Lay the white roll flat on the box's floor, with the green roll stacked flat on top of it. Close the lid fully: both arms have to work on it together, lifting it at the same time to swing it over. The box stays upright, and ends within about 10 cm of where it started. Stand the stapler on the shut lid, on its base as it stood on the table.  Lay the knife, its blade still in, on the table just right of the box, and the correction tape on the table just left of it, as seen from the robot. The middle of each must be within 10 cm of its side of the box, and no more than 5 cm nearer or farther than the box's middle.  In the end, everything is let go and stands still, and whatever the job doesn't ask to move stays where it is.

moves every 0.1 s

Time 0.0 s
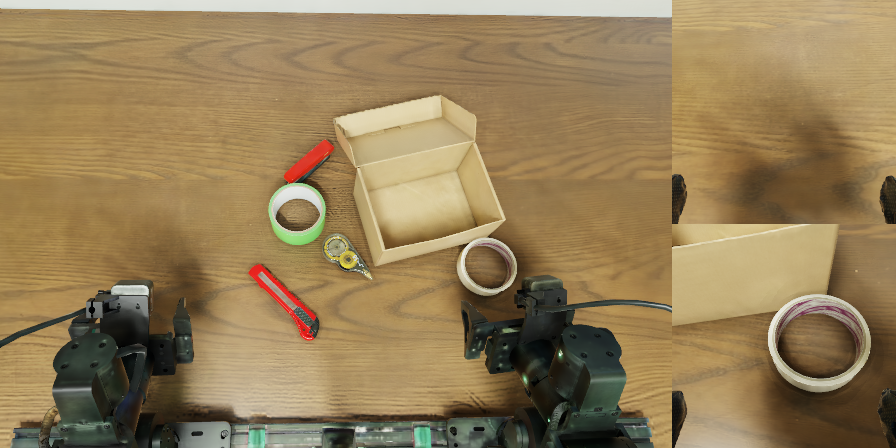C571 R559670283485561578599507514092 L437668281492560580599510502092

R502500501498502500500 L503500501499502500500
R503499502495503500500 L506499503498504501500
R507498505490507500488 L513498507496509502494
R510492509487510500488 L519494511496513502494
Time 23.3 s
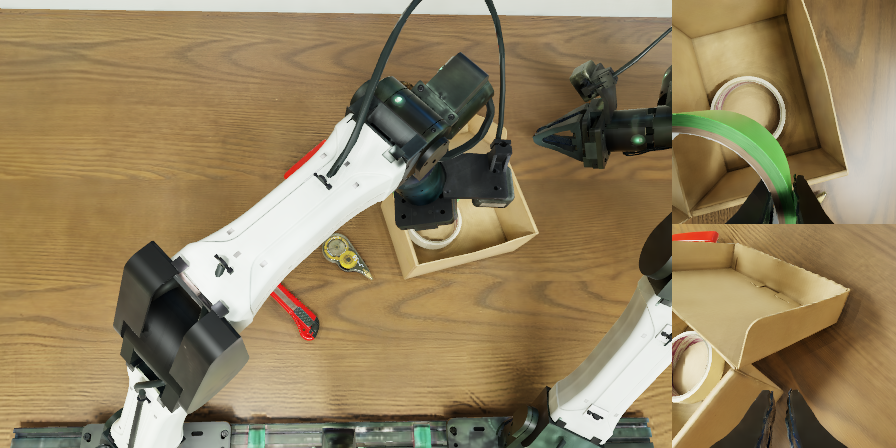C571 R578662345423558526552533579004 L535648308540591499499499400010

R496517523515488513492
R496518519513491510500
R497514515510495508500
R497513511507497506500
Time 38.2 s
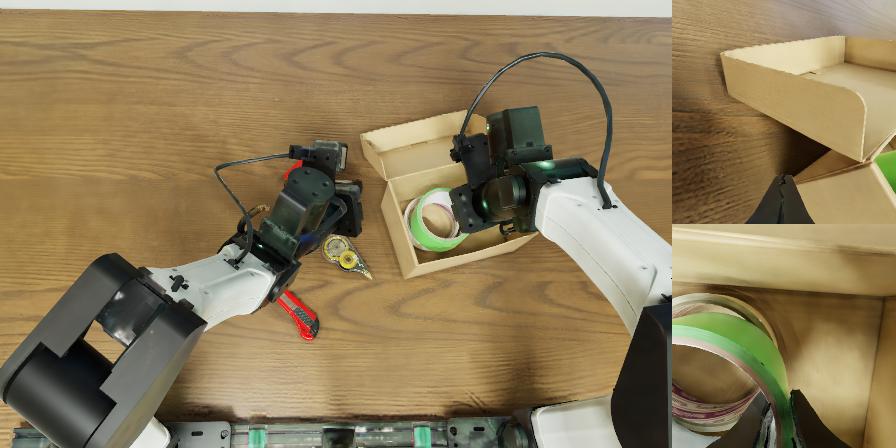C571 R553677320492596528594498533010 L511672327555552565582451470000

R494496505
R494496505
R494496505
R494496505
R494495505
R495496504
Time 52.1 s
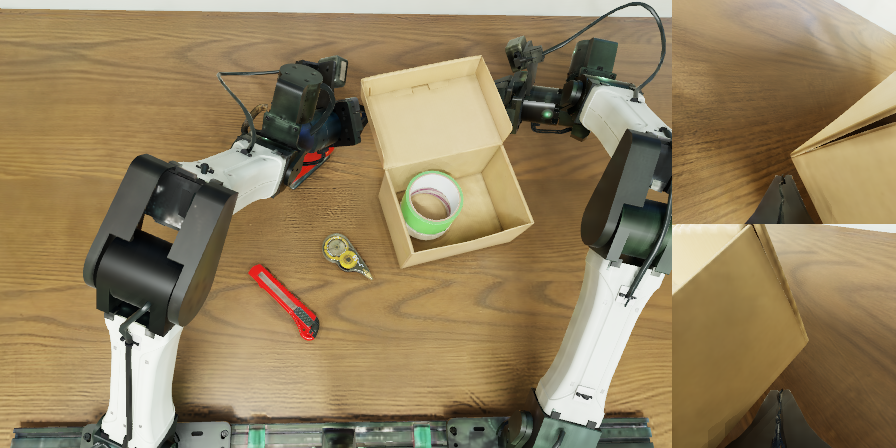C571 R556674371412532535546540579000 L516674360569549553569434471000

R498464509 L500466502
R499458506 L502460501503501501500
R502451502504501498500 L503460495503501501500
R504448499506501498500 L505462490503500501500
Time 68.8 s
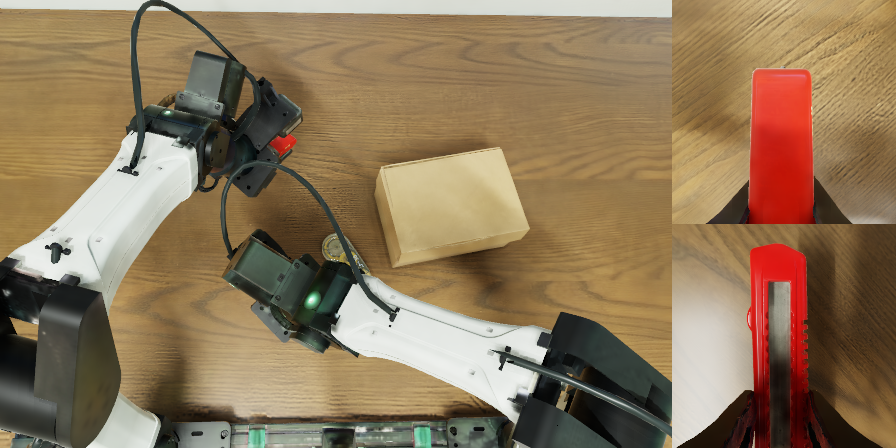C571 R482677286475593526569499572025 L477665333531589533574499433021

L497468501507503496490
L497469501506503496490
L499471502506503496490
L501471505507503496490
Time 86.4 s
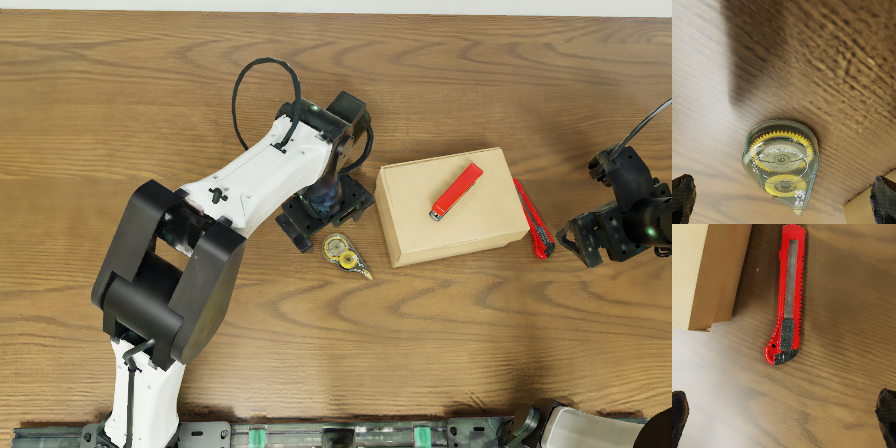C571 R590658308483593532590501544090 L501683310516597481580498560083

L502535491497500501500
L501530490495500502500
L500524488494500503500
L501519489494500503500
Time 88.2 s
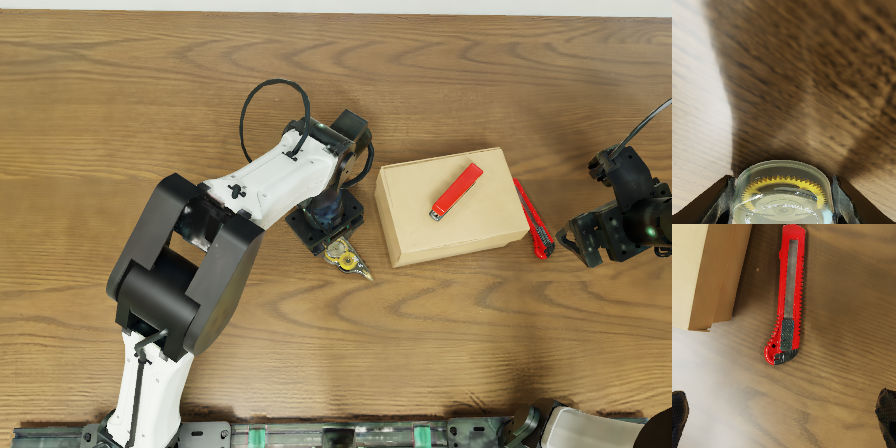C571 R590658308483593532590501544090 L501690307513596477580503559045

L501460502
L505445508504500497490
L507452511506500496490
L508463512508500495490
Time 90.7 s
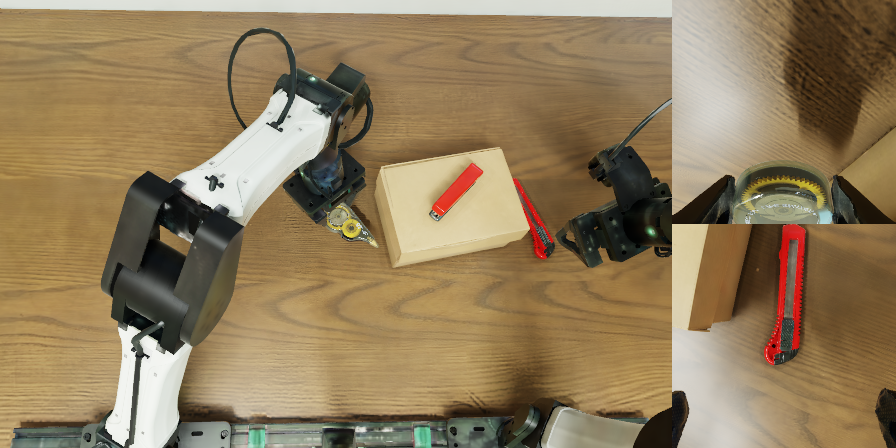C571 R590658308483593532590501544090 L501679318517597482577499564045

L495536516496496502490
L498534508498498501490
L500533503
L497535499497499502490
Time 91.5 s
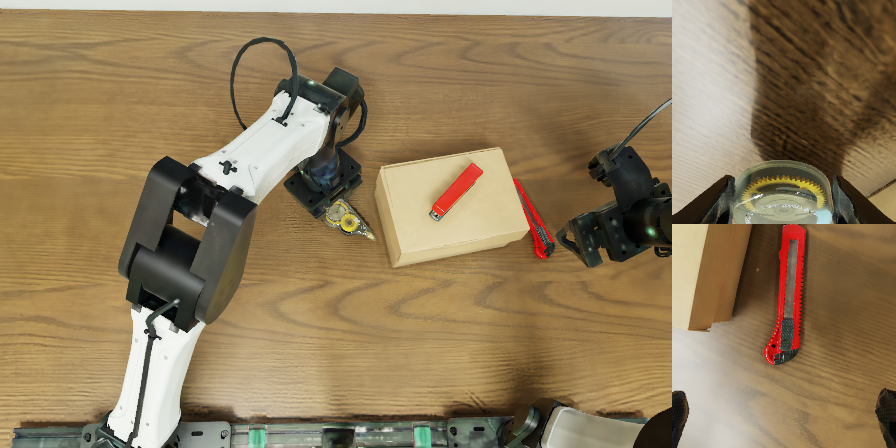C571 R590658308483593532590501544090 L501687322518597483576498565045

L495521494495499502490
L495521494496499502490
L495518494496499502523
L497510497497499502523
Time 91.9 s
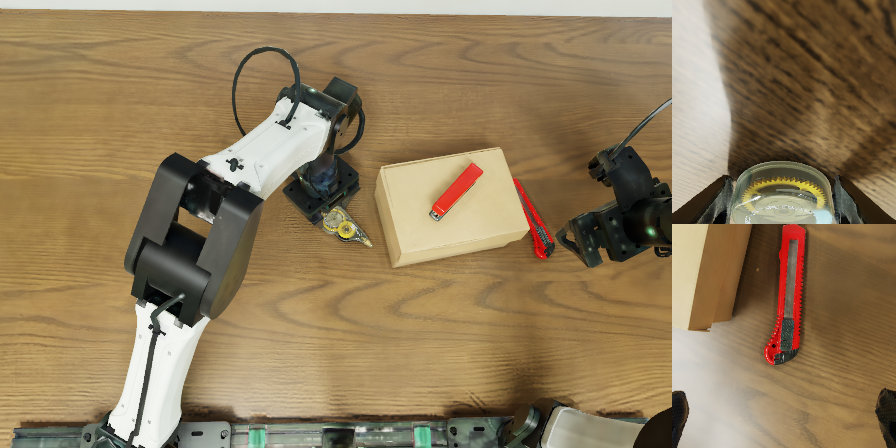C571 R590658308483593532590501544090 L500691321516597479576501565057

L499503500499499501519
L500502501
L500502501
L500502500
L500492500
L500482500
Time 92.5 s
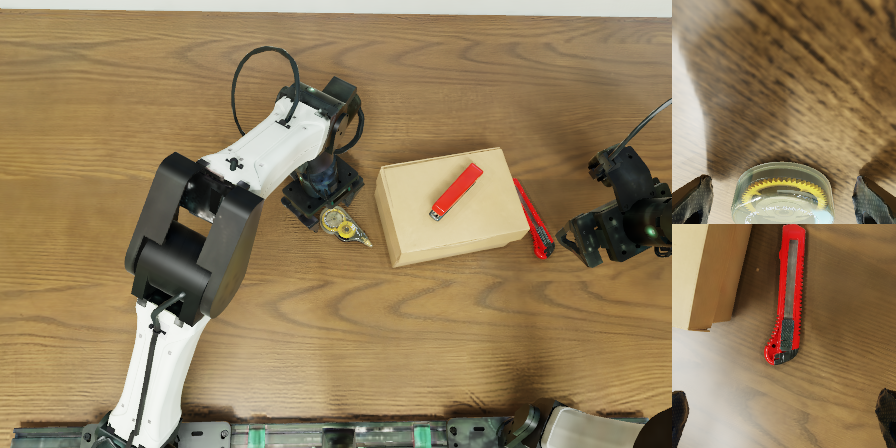C571 R590658308483593532590501544090 L500691320516596478575503566067

L501467502
L503453505503500499500
L501440506505500497510
L499431503506501497510
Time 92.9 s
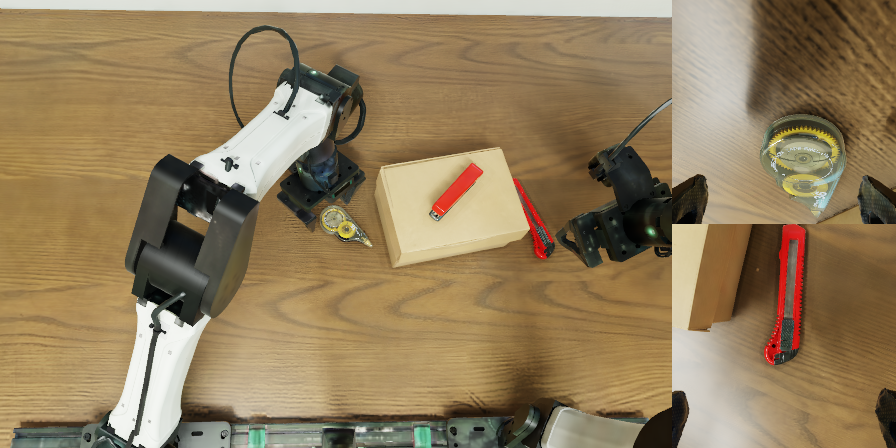C571 R590658308483593532590501544090 L499682318513595472574509566074

L489427496507501496511
L482425491510501495507
L477439486510501495509
L476457482507502496506
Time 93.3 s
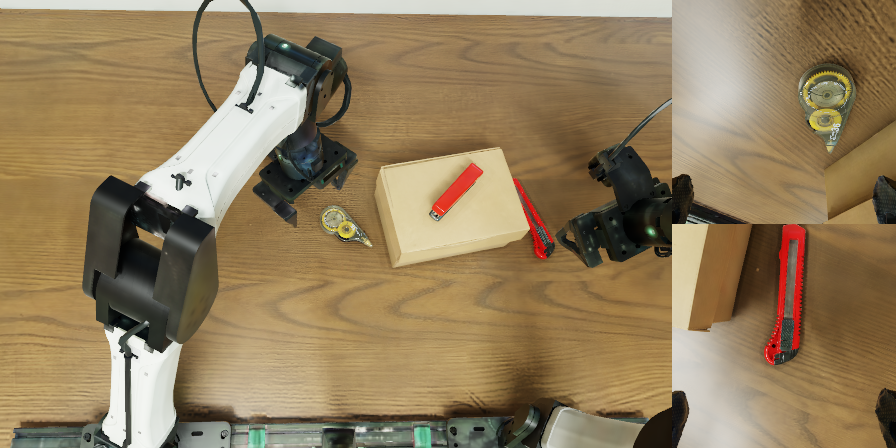C571 R590658308483593532590501544090 L493666315516596477573505569086

L478473481504504498500
L482479484504504498500
L486479486504504498500
L488478489506504498500
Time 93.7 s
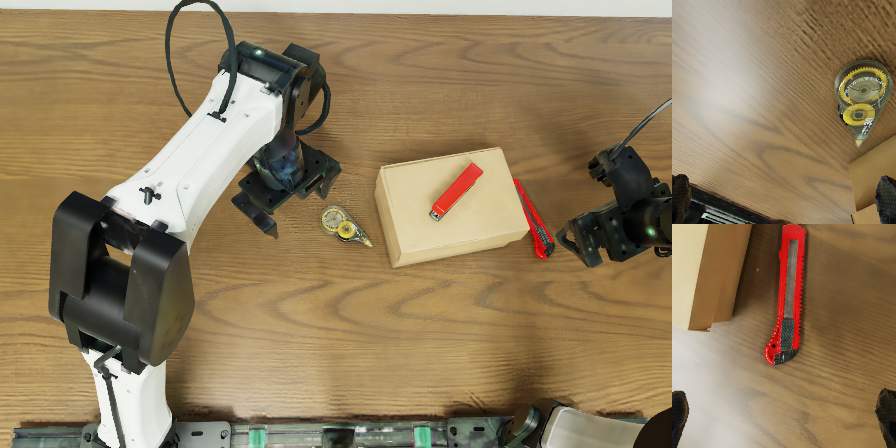C571 R590658308483593532590501544090 L488664311515596475573506568088

L490480491506504498500
L490482491506504498500
L490483492506503498500
L490483493506503498500
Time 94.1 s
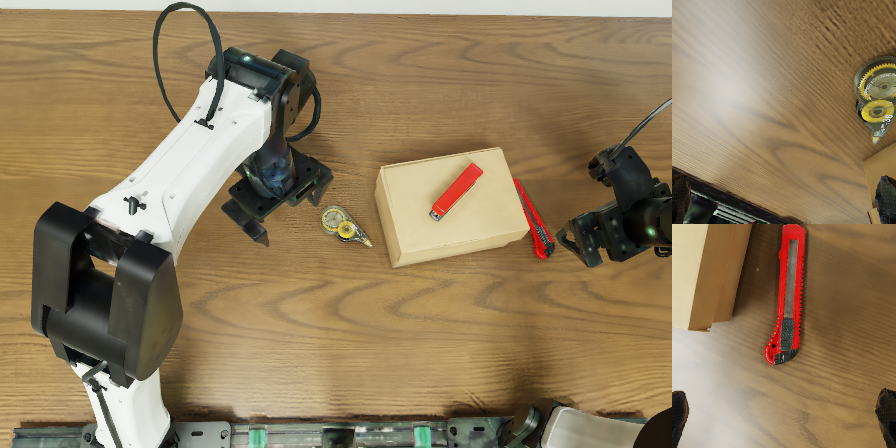C571 R590658308483593532590501544090 L485663308515595474573507568088

L491483494506503498500
L494484496506504498500
L496484497506504498500
L497485498506504497500
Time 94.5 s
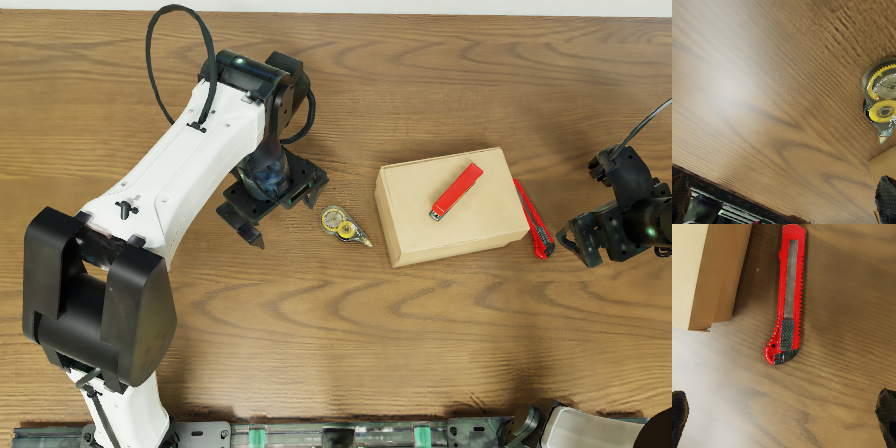C571 R590658308483593532590501544090 L484662307515595474573507568088

L497485498506503498500
L497484499506503498500
L498484499506503497500
L498486499506503498500
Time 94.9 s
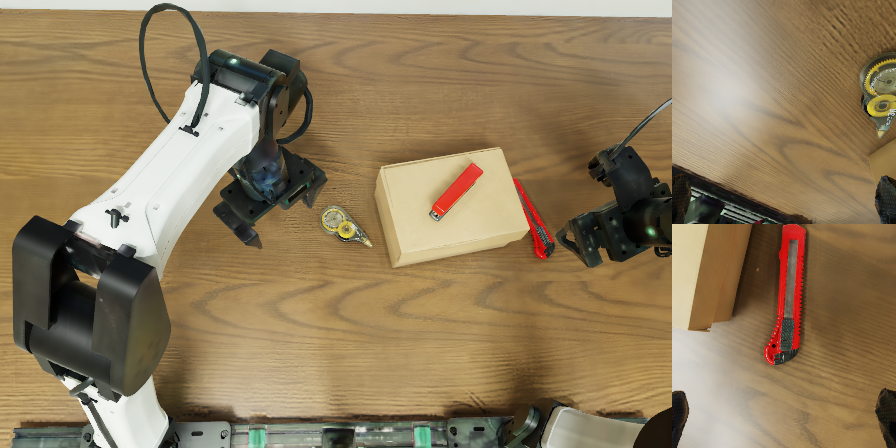C571 R590658308483593532590501544090 L483660306516596477574504567088

L499491499503502499500
L499497500
hold
hold
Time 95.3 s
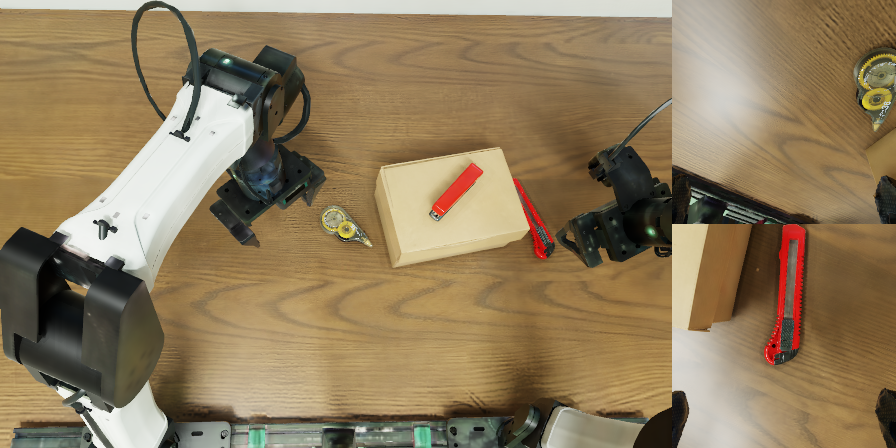C571 R590658308483593532590501544090 L483658306516596479575502566088

hold
hold
hold
hold
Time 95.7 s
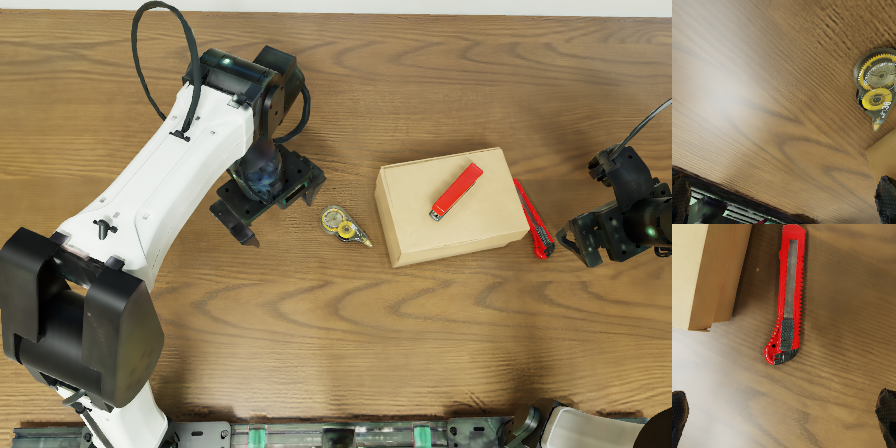C571 R590658308483593532590501544090 L483658306516596479575502566088

hold
hold
hold
hold
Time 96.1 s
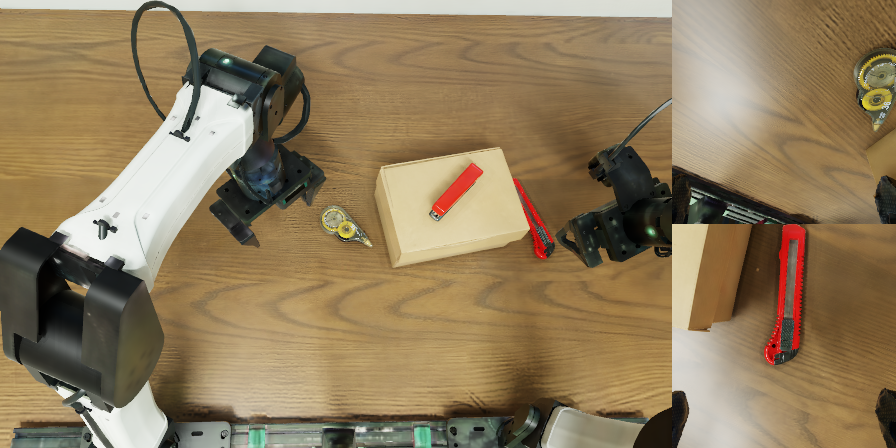C571 R590658308483593532590501544090 L483658306516596479575502566088

hold
hold
hold
hold
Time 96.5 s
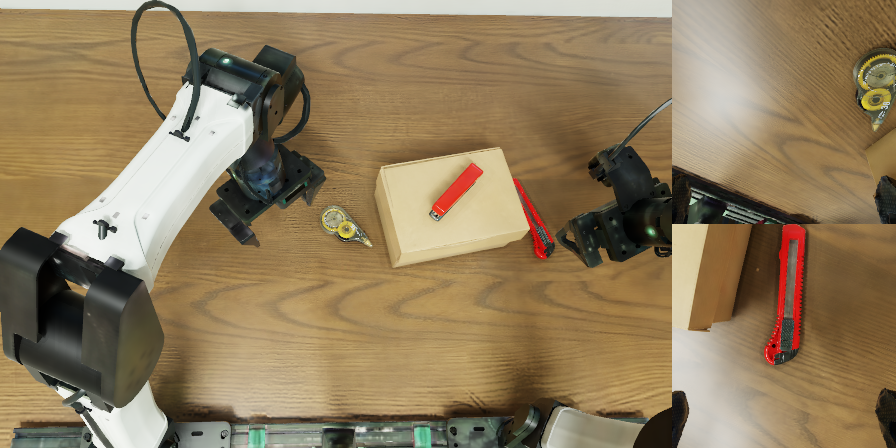C571 R590658308483593532590501544090 L483658307516596479575501566088

done
